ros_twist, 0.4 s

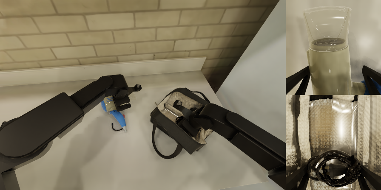R 582 -281 39, 24 24 -94, 72 -70 0, 79. L 735 7 34, 23 14 -96, -90 -35 -27, 91. Base. Camera 340 -90 569, 63 -3 -78, -5 -100 0

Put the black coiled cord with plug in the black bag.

right_twist: {linear: {x: -0.001, y: 0.000, z: -0.002}, angular: {x: 0.00, y: 0.00, z: 0.00}}
right_gripper: {position: 0.074}
left_twist: {linear: {x: 0.000, y: -0.001, z: -0.005}, angular: {x: 0.01, y: 0.00, z: -0.01}}
left_gripper: {position: 0.092}
cmd_vel: {linear: {x: 0.000, y: 0.000}, angular: {z: 0.000}}
